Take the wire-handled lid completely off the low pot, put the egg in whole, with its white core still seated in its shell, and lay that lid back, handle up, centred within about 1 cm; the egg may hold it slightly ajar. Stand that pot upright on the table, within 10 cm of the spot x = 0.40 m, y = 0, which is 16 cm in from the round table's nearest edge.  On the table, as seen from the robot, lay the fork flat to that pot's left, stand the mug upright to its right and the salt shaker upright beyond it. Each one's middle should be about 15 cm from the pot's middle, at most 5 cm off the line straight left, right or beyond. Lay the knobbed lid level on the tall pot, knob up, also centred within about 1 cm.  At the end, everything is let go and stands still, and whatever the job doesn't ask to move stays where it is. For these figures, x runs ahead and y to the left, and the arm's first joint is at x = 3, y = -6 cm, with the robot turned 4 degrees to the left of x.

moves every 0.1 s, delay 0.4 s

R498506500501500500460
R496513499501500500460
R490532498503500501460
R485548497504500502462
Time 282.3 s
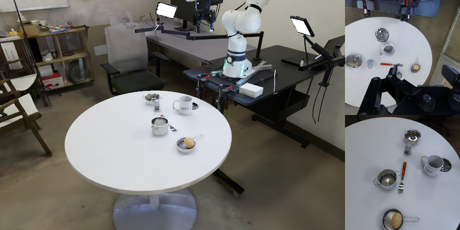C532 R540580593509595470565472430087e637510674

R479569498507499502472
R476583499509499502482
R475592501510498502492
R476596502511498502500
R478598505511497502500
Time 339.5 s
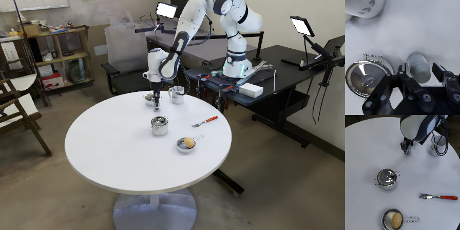C532 R472686584500600500504500400043e547534587

R499501501500500500462
hold
hold
hold
hold
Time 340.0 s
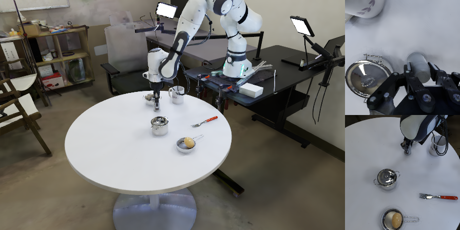C532 R472686584500600500504500400038e547534587

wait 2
R500496500
R500491500
R501481498
R503472496
R514474485
R525479475
R541487459
R552492448
R554498447
R550502450
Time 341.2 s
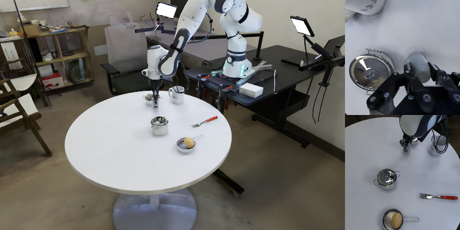C532 R473681580499600499505499400038e552531585

R535510467
R522517481
R509517494501503501490
R501516500501503501490
R498512500501503501490
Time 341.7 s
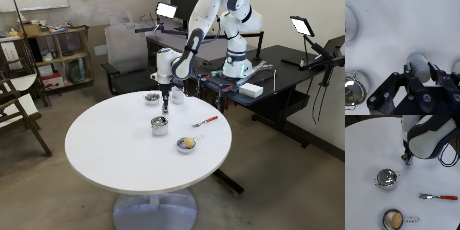C532 R489681562501600500507500400038e559529581

R497508498500503501490
R496505495499503501490
R496504494499503501490
R497504494499503501490
R497504494
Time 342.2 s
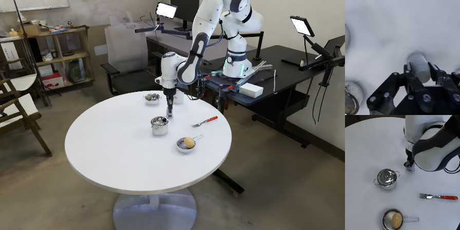C532 R493685562501600501507501400038e561531579

R497504495
R498503497
R499502499
hold
hold
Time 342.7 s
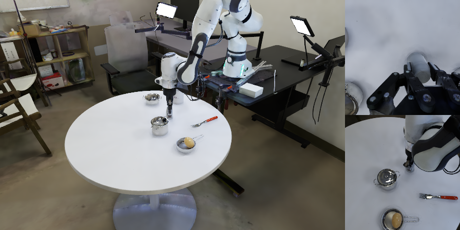C532 R492686561500600500505500400038e560531579

hold
R500500500500500500520
R500500500500500500520
R500500500500500500520
R500500500500500500513
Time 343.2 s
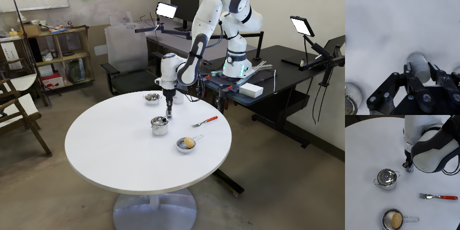C532 R492686561500600500504500400038e560532578

hold
hold
hold
hold
hold
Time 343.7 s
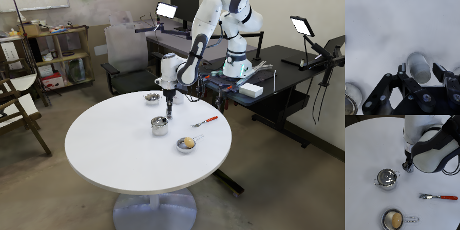C532 R492686561500600500504500400058e560531579

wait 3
R500495500
R500490500
R500475501
R501461501
R499442509501504499500
R500428518501509498500
R494435538500520497500
R490446554500530496500
R483475571500540496500
R477499580500545496500
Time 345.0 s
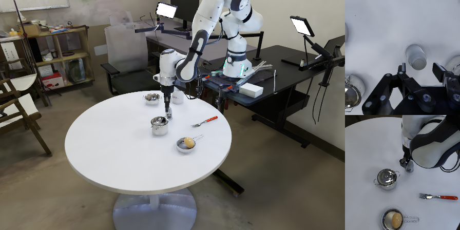C532 R486676561497600500499500400058e562527581

R472509582500549496500
R468510581500551496500
R466506572500548497500
R466503561500544498500e472516509
R473501541499533498500e479513507
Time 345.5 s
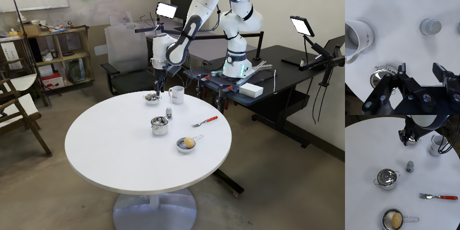C532 R476666585497600500452499413058e561520587

R481501526499524498500
R490500511499514498500
R496500501499507498500
R500500497500503498500
R502499496
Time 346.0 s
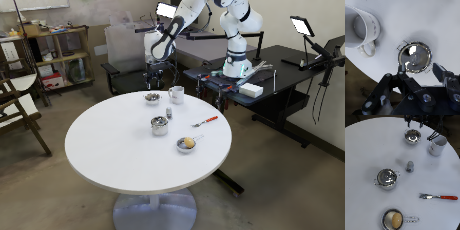C532 R464667610499600501414499449058e551525591

R503499497
R503498497
R502498498
R501498500
hold
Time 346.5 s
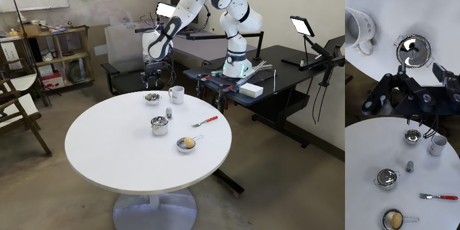C532 R463668610499600501411500454058e550526591

hold
hold
hold
hold
hold
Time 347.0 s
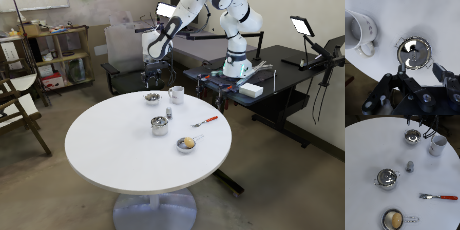C532 R463667610500600501411501454058e550526591

R500507498499504500470
R501514498499508500470
R501527497500508500473
R500539497500506500483
R498542498500504501494
R495541501
R494531503
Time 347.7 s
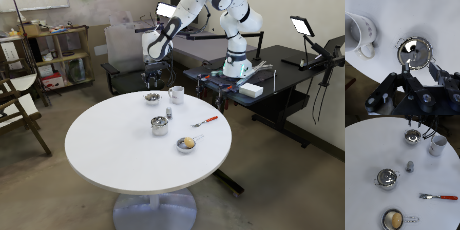C532 R464669610501600500409501459035e549528590

R493521502
R492511501
R493505500
R494502500
R495501500
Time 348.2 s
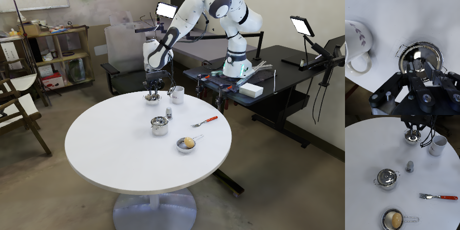C532 R465682609502600501407502463028e545536588

R496501500
R496501500
R497501500
hold
hold
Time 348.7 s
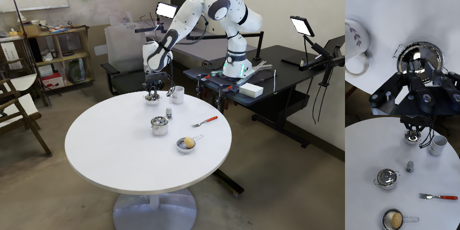C532 R464683609501600501407502464028e544538588

R500498499
R501498499
R501497498
R502498499
R502497499
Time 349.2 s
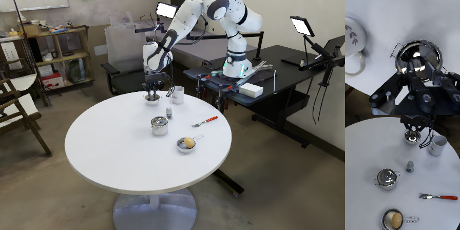C532 R463684610500600500407500463028e543538588

R502498499
R502498500
R502499500
R503500501
R503500501
R503500501
hold
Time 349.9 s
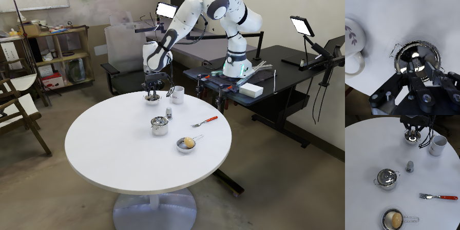C532 R463684609499600500407499462028e543537589

hold
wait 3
R500500500501500500472
R500500500501500500472
R500500500501500500474
R500500501501500500485
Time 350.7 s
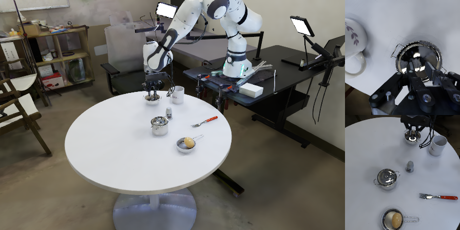C532 R463683609500600500407500463028e543537589

R500500501501500500495
hold
hold
R499500502
R499500502
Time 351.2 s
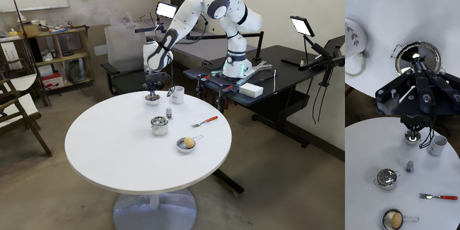C532 R464683609500600500407500462002e544537588

R499500502
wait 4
R500495501
R500489501
R500481500
R502474498
R504477496
R506483495497501498498
R507490496497501497498
R506495497497501497498
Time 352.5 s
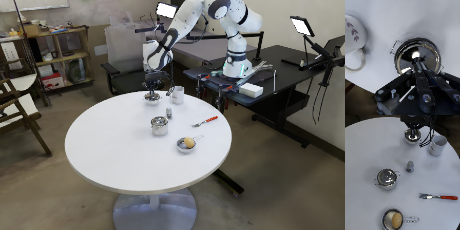C532 R462680610498600503408499462002e545536588

R505496497498501497498
R505497497498500498498
R503496497
R502497498
R501498498
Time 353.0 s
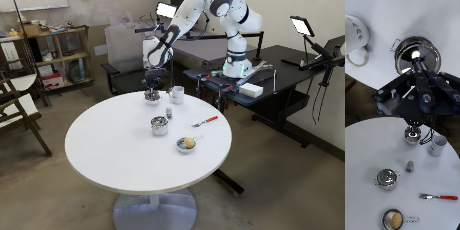C532 R463677610499600502408500462002e547533588

hold
hold
hold
hold
hold
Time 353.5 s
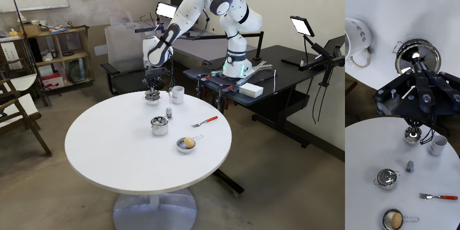C532 R463676609500600500407500462002e547532589

hold
hold
hold
hold
hold
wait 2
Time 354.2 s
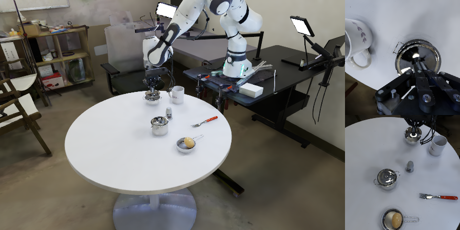C532 R464676609500600500407500462002e547532589

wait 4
R502495497500495500498
R505491494500491500498
R515490485500478500498
R525489478500468500498
R539492469500456500498
R548493465500448500498
R553495463500443500498
R554496464500441500498
R550507470500446500498
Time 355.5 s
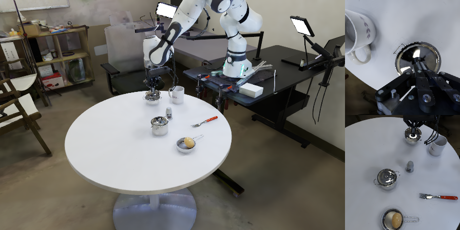C532 R468674602500600500427500432002e550528590

R544518476500452500498
R533532487500465500498
R523542496501476500498
R512543505501487500498
R504543510501495500498e475530497
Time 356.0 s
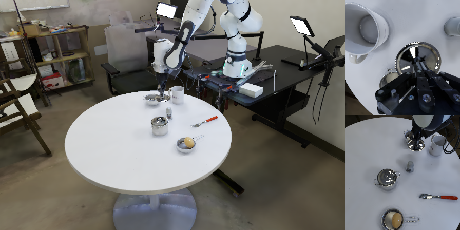C532 R483676587500600499483499402002e554523590

R500536509
R498529507
R498520505
R499514504
R500511504
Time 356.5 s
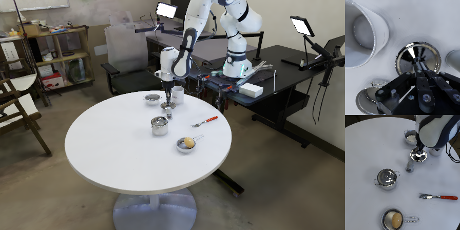C532 R490687585500600499504499400002e550527591

R501510505
R502510506
R502509506
R501507504
R500504502
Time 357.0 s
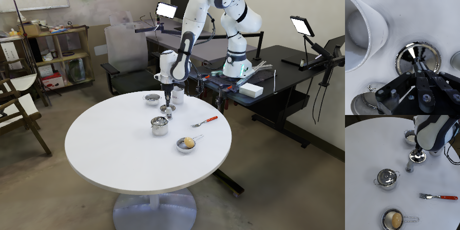C532 R489690585500600499504499400002e547530590

hold
hold
hold
hold
R500500500501499500526
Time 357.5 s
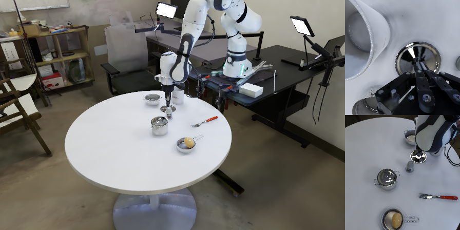C532 R489693587500600499503499400002e546532590

R500500501501500500526
R500500501501500499524
R500499501500500499514
hold
R501498499
R501498499
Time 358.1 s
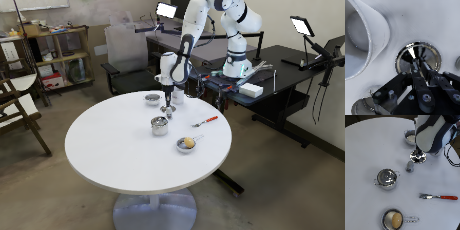C532 R489693587499600500504500400023e547532589

R501498499
R501498499
R501498499
R501498500
hold
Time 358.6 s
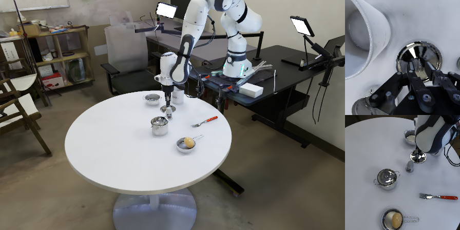C532 R489693587500600500504500400028e547532589

R501494500
R500490500
R493477504500497500500
R487466508500494500500
R473452518500487500500
R464443525500481500500
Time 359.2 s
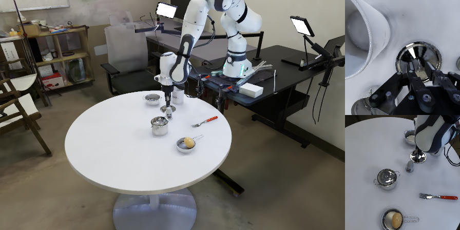C532 R489693587500600500504500400028e547531589

R458448529500477500500
R456458530500475500500
R465476522499479499500
R473490516500483499500
R485500507500488499500
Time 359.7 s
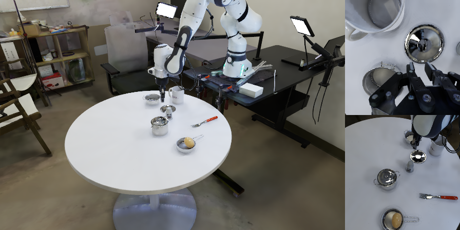C532 R477678593500600501518501402028e548526594

R493503500501492500500
R497505497501494500500
R499506496501496500500
R499506496501496500500
R498505497501496500500
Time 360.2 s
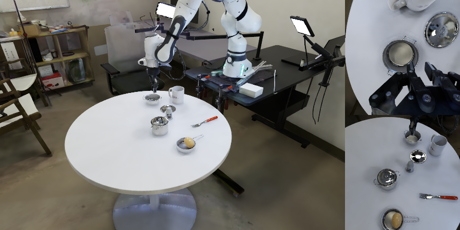C532 R467671600500600499534499406028e546522600

R498505498501497501500
R498504499
R498502500
R498500500
R498499500
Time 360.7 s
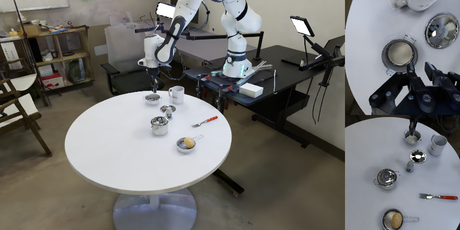C532 R467672599501600500537500407028e546522600

R498499500
hold
hold
hold
hold
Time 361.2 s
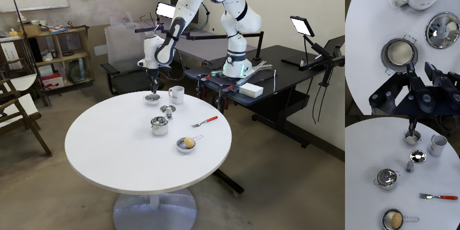C532 R467672599500600500538500407028e546523599

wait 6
R503508500
R504515500
R503531500
R501544500
R499547501
R495545500
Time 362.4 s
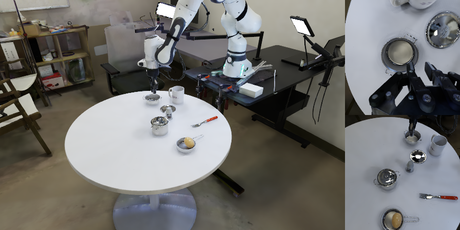C532 R467673599500600501538501408028e545525599

R492534499
R490524498
R490513497
R490506496497500500500
R492502496497500500500
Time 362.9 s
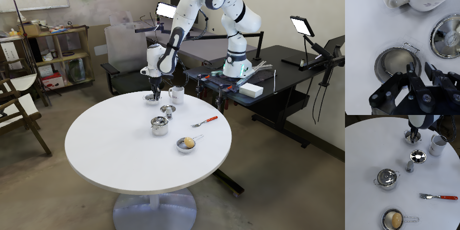C532 R470688600500600503538502408028e540532597

R493500496497501500500
R494501497497501500500
R495501497
R496501498
R498501499
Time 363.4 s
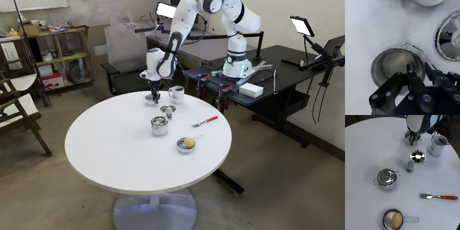C532 R469691600500600503538502408028e538535597

hold
hold
R502501499
R501500499
hold
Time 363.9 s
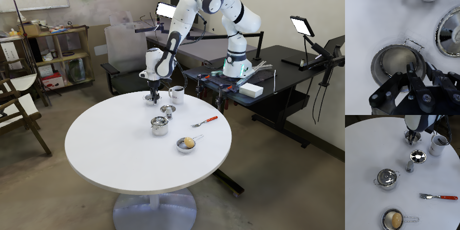C532 R467691600499600500538501407028e537536598

hold
hold
R500499501500500500472
R500499501500500500472
R500499501500500500475
